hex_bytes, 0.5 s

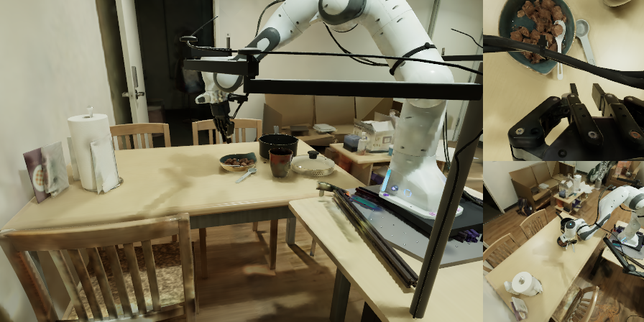R -62 331 1127, 16 98 11, 56 0 -83, 27. Camera 509, 0 35 94, 100 0 0

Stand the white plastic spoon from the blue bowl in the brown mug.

6AB7718F9806800815AD9
